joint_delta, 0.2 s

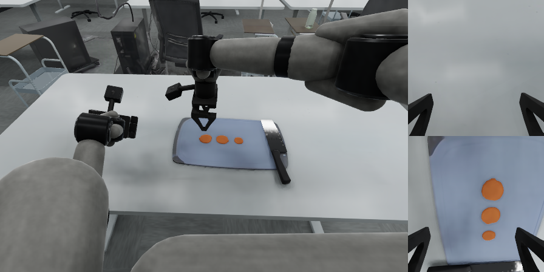R joints -73 2 -71 -71 5 63 -68, 540 50 141, 0 0 -100, 100 -9 0, 89. L joints 8 24 13 -132 6 69 -8, 558 335 102, 76 16 -63, 1 -97 -23, 90. Torso joints 598. Base. Camera 64 60 548, 70 -1 -72, -1 -100 0

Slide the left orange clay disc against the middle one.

R500500500500500500500501 L500500500500500500500499 B509502500
